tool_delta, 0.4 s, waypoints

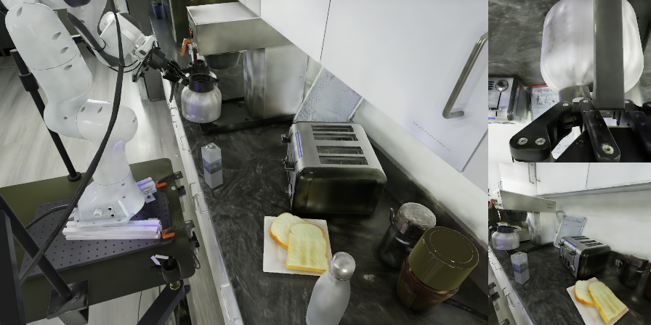R -233 539 1133, 75 66 -1, 1 1 100, 24. Camera 737, 0 65 76, 100 0 0

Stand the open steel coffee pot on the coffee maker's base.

R507533540494499496476
